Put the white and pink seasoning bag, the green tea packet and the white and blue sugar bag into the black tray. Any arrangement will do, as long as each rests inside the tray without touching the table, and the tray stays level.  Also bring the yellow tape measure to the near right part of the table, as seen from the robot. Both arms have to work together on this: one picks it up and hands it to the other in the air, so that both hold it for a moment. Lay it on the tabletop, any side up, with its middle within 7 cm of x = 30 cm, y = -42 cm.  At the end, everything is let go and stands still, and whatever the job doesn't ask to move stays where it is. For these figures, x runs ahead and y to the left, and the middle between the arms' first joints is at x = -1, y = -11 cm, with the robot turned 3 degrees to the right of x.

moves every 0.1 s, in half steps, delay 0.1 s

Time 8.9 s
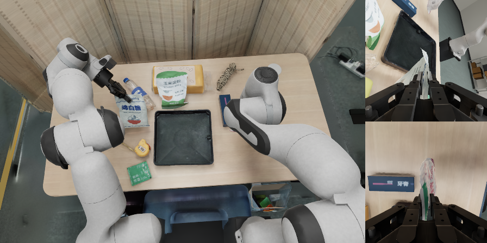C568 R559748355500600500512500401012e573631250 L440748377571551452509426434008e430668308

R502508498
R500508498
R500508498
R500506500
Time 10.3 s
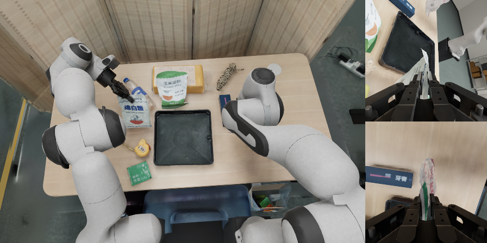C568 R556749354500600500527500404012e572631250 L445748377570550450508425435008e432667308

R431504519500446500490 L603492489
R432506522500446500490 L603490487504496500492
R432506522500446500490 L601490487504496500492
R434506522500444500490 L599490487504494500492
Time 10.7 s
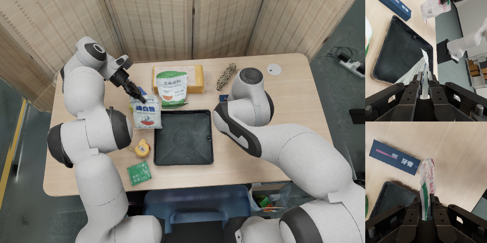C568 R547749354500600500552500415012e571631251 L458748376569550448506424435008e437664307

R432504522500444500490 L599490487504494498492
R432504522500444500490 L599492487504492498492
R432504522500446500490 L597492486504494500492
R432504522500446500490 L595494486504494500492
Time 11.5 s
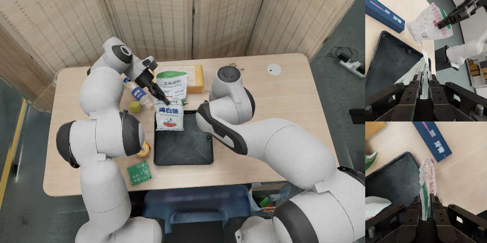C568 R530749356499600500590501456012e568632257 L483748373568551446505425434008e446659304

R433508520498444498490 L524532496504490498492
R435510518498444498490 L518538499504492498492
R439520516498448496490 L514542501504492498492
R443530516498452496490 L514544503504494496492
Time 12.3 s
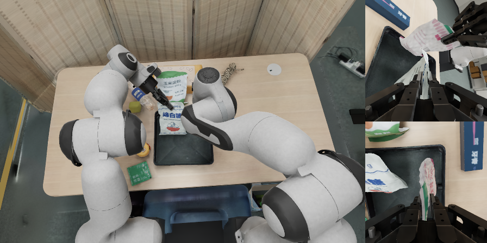C568 R516755358499600499600501498012e564635266 L485757371568551447508424436008e447660305

R489570511502494498490 L512536507506498494492
R493562510 L512534507506498494492
R494548506 L512528507508498495492
R496536506 L513524509508498495492
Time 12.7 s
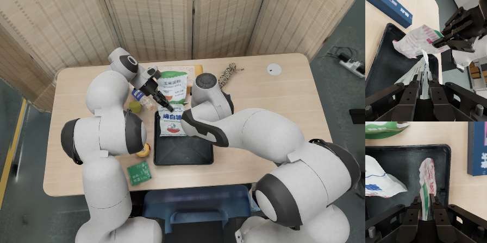C568 R515765359499600499600501500011e562637272 L485761371568551447508423436008e447662306

R496522506 L513520509508498495492
R496512506 L513516509508498497492
R496506506 L511514509506496496492
R498506506 L511512509506496496492
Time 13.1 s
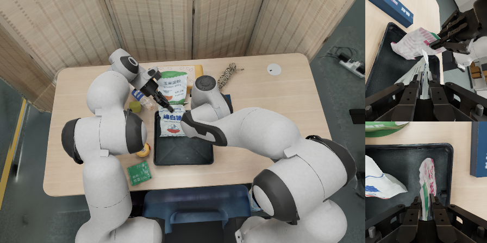C568 R515768359499600499600501501011e562638275 L486762371568551447507424436008e447662307

R496504504502500498534 L511512509506498496540
R496504502500500498534 L511512509506498496540
R496502500500502498534 L510510507506498496540
R496502500500502500524 L504510504506498498531
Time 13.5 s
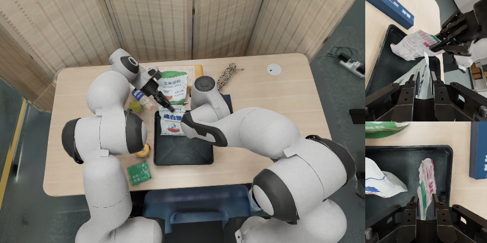C568 R515769359500600500600500502027e561638275 L487762372569551449507424435024e447662307

R496474500498500500512 L487504509504500500520
R498448502 L473494514502500500508
R500418496496504504500 L458482523
R503396488492506505500 L448472533
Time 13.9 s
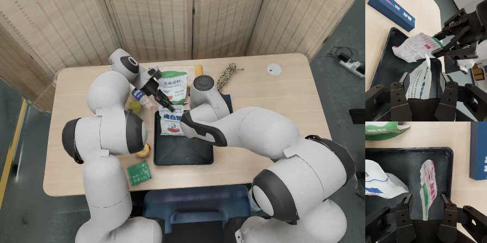C568 R514767361500600501600500501045e562638274 L486762373570551450507426434050e446662307

R503390480489508509500 L444468532
R502402468481514517540 L430464527500502504500
R503420460472520524540 L418462523499502510500
R502446464474516522540 L431474513497502512500
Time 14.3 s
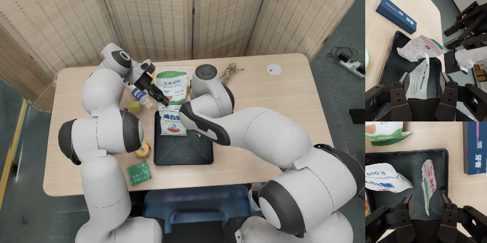C568 R514754360497600497600503495051e563635268 L480756378571552453508427432050e444662307

R502460466474516524528 L422472497497502518500
R498468464472518528516 L417468482498502524500
R496472466474516526500 L429470477496502524500
R496468464472518528500 L424464467498498528500
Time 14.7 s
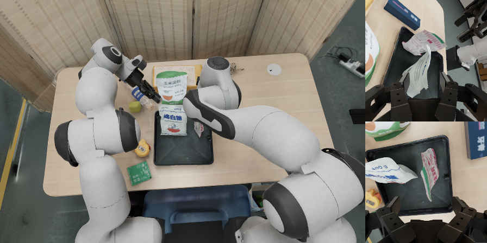C568 R515750357487598487598511484085e565635266 L470753380569556454512429430050e442661306

R495466462470520532500 L419462456500496534500
R491464457468524536500 L422474445501494538535
R493462459467526538500 L428484437505492542535
R491464459467526540500 L444498432505492544534
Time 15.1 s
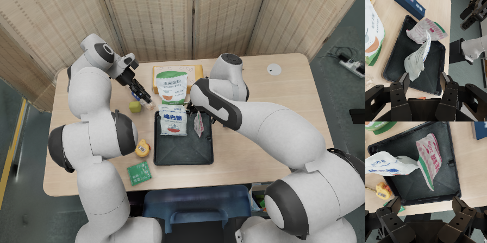C568 R515748353473593476593519469085e567635267 L460749378562565457521433429056e442656301

R491464459467526542500 L459510427505492544523
R489466457467528542500 L471518426505492546511
R489468457469528542500 L475524424507492545500
R489470457469528540500 L479528424507492545500
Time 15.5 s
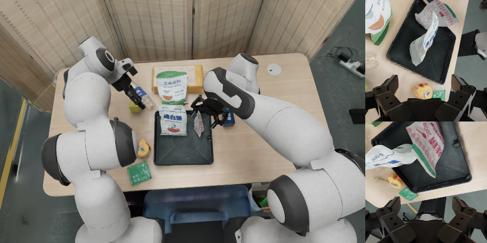C568 R515745349455583467583526451085e568635267 L454751371551577462536441428085e445647291

R489470457469528542500 L479530424507490545500
R487468459469528542500 L481530425507490545500
R487468461471530542500 L481530427509490545500
R486468463471530542500 L481530427509492545500
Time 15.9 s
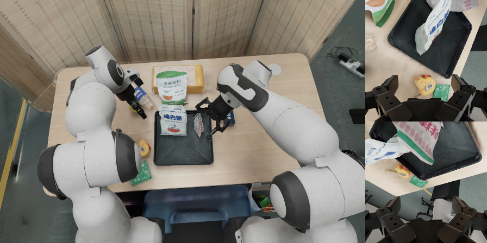C568 R515744344438569463570527434085e570635268 L453757363537587467549451427085e448641282

R486466463471532542500 L481528429511492543500
R488464465471532544500 L483526431511492543500
R488464467471532544500 L482526433511492543500
R488462469473534542500 L482528433511492541500
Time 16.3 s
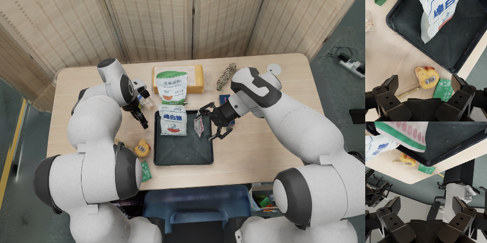C568 R515743339423553464555525420085e572635268 L452763355520594471560465428085e449637274

R488462473473534542500 L484530435511492541500
R490462473473534542500 L486536435513492541500
R490460475473536542500 L488540435513492541500
R491464485482528533500 L493524451512496529500
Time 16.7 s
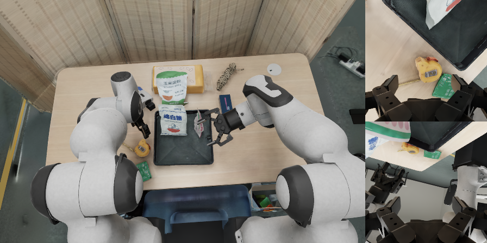C568 R515741334411535470538518409085e574635268 L450770347503597476568480429085e450635269

R493464487482526531500 L495522458510496523500
R491462491484526531500 L492520467509498521500
R490460493484526531500 L490520471509496521500
R494462494484526531500 L492520475509498519500
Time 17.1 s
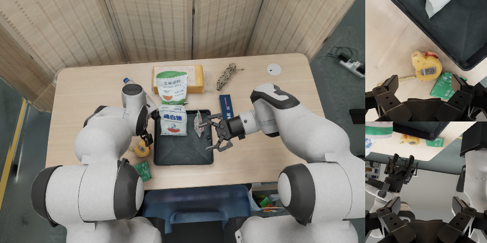C568 R514740331406524475528512405085e575635268 L450775341494597478571488430085e451634267

R496462496486526529500 L495518480509498515500
R496462500488524527500 L495514484507500513500
R496464504490522523500 L495510490505500510500
R496466506493520522500 L495508492505500510500
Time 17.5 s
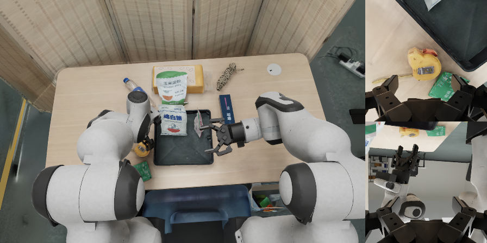C568 R514739328402512483518504402085e576635268 L450780337489597480572494431085e451634267

R497464508495520522500 L494510496505500510500
R497466508497518520500 L496510496505500510500
R499466508497516518500 L496510496505500508500
R499466510497516518500 L496512498505500508500
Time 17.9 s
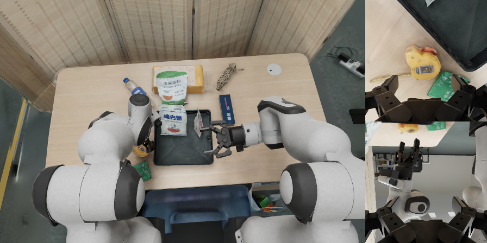C568 R514739327401507487513500401085e576635268 L450781335487597480573496431085e452634267

R499466512499516516500 L496508500505500508500
R499466514501514514500 L496506502503500508500
R499468516503512514500 L496504504504502506500
R499466516505512512500 L496504506504502506500
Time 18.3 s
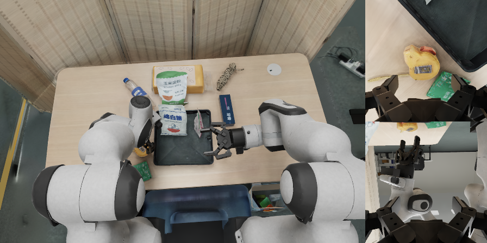C568 R514739326401506489511497401085e576635268 L450782335486597481573497432085e452634267

R499466518505512512500 L496504506504502506500
R499474512505508510500 L496504506504502506500
R500480506506506506500 L498504504
R500488500506504502500 L498504502
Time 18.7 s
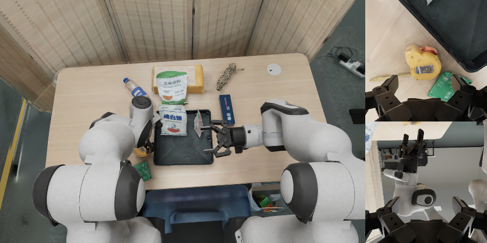C568 R514736328400501493507498400085e576634268 L449782335484597482573499431085e452634267

R500494498
R500496496
hold
hold
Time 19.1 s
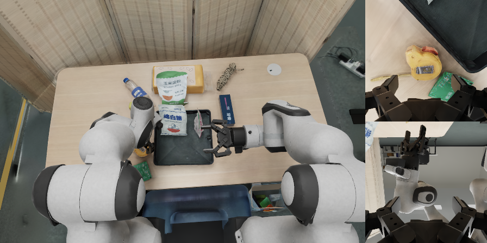C568 R514734328400500494506500400085e576634267 L449782335483597483572500431085e452634267

hold
R500504502
R500506502
R500506502
R500506502
R500504502
R500504502
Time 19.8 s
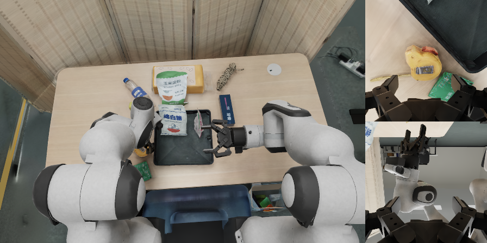C568 R514734328400500494506500400085e576634266 L449782335483597482572500431085e452634267

hold
hold
L500512500500494500500
L502528498500488500500
L500538496500490500500
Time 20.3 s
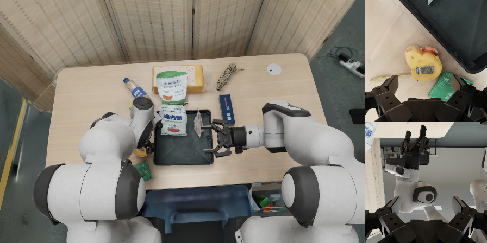C568 R514734328400500495505500400085e576634266 L449782335483597482573500431085e452634267

L499546492498492500500
L495548490
L493546489
L491544491
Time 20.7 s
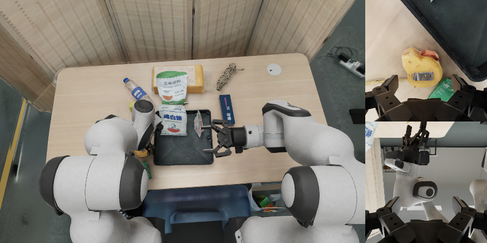C568 R514734328400500495505500400085e576634266 L450788334484597482575501434085e453636272

L491540491
L490534493
L490528493
L492516495500500500460
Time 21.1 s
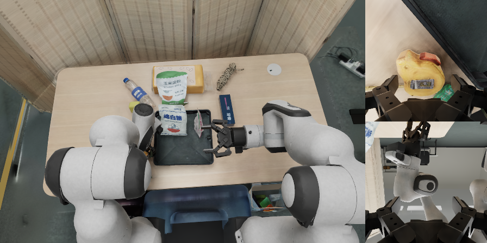C568 R514734328400500495505500400085e576634266 L449794333484597481576500435085e454639278

L494506498500500500460
L494500500502500500460
L494498500502500500460
L494496500502500500460
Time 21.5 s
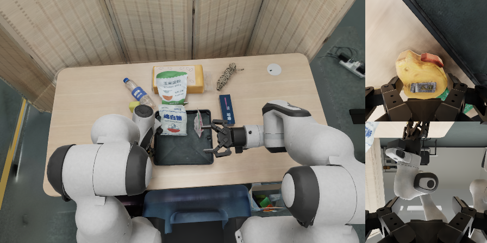C568 R514734328400500495505500400085e576634266 L449796333484597481576500435068e454640279

L496496498500500500460
L492470497498496494460
L490444497495492488490
L492400495492486475490
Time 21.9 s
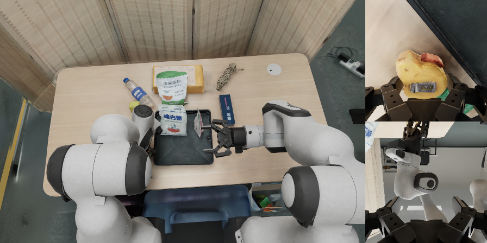C568 R514734328400500495505500400085e576634266 L448796333484597481577500436068e453639278

L496358494488482465490
L518344493487480459490
L539344491487478453490
L565368484487478451490
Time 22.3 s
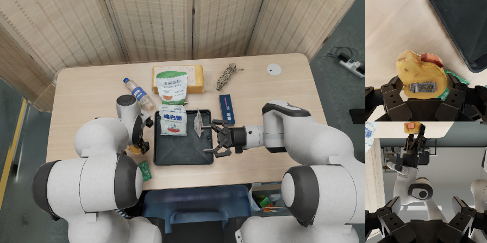C568 R514734328400500495505500400085e576634266 L445782333499597474583486446068e450635270

L583392482487478449490
L591412482485478449490
L595422482485478449490
L595422486486478447490
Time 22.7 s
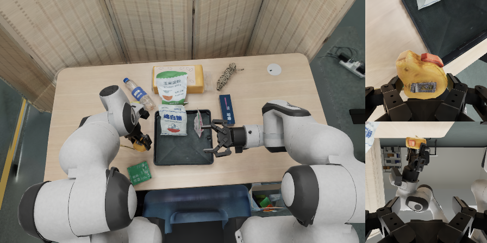C568 R514734328400500494506500400085e576634266 L454768331523592469585465460068e448632260

L597418488488478447490
L597414488490478445490
L597410488490478445490
L597406488492478445490
